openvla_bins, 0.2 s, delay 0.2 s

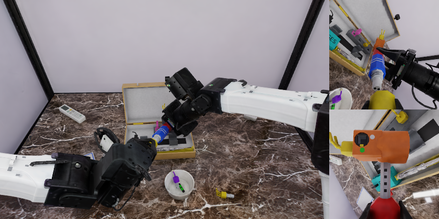R 12 54 723, -42 36 83, 65 76 0, 30. L -40 96 573, 35 -30 89, 38 -82 -43, 30. Camera 663, -1 -76 -65

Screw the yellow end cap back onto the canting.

128 127 127 128 128 129 47 128 128 128 127 127 127 49
